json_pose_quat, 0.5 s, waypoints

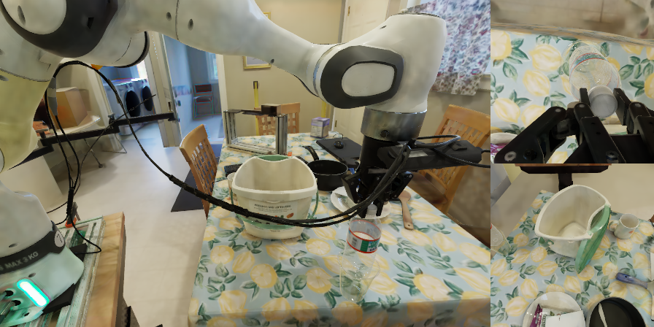R 689 -268 269, 0 1 -100, -96 27 1, 27. Camera 313 -523 577, 33 84 -43, 92 -40 -6
{"arm": {"position": [0.689, -0.268, 0.269], "rotation": [0.002, -0.604, 0.797, 0.005], "gripper": 0.027}}

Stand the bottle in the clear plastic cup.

{"arm": {"position": [0.694, -0.269, 0.215], "rotation": [0.002, -0.604, 0.797, 0.004], "gripper": 0.000}}
